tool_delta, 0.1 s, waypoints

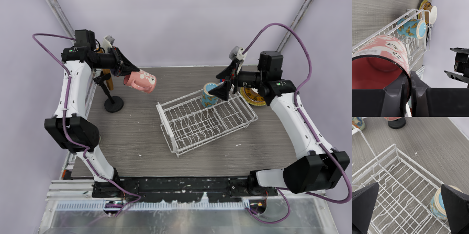R 141 541 456, -89 25 38, 40 6 91, 89. L -179 535 533, 71 52 47, 55 -83 9, 6. Camera 856, -2 87 49, 100 2 0

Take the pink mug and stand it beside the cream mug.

R451529502503481502501 L487471487500503522494
